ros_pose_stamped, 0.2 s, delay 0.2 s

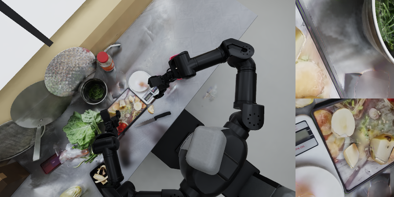R 447 -112 125, 26 46 -85, 87 -49 0, 88. L 572 176 27, 49 -28 -83, -50 -86 -1, 64. Camera 341 45 1191, 8 -10 -99, -77 -63 0
right_pose: {position: {x: 0.4472, y: -0.1124, z: 0.1251}, orientation: {x: -0.831, y: -0.484, z: -0.237, w: 0.140}}
right_gripper: {position: 0.0883}
left_pose: {position: {x: 0.5716, y: 0.1761, z: 0.0269}, orientation: {x: 0.923, y: -0.250, z: 0.283, w: 0.074}}
left_gripper: {position: 0.0639}

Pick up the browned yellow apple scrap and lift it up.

right_pose: {position: {x: 0.4470, y: -0.1122, z: 0.1255}, orientation: {x: -0.831, y: -0.484, z: -0.237, w: 0.140}}
right_gripper: {position: 0.0633}
left_pose: {position: {x: 0.5718, y: 0.1750, z: 0.0265}, orientation: {x: 0.923, y: -0.251, z: 0.283, w: 0.074}}
left_gripper: {position: 0.0783}
